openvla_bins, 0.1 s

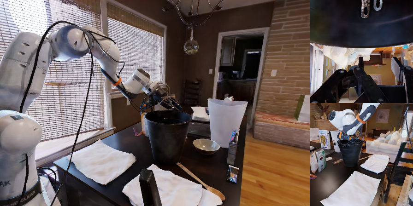R 134 38 858, 74 61 -30, 51 -20 84, 49. Camera 541, 1 -98 -22

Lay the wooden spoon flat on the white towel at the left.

133 131 113 140 131 142 139
